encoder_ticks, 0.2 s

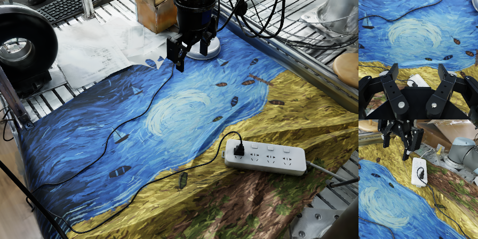R joints -12 -84 82 -86 -90 -15, 533 -10 213, -1 -1 -100, 7 -100 0, 78. Camera 127 395 726, 45 -41 -80, -65 -76 2
1914,1087,2976,1064,1023,1877,78

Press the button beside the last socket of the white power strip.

1896,968,3139,1018,1025,1696,65
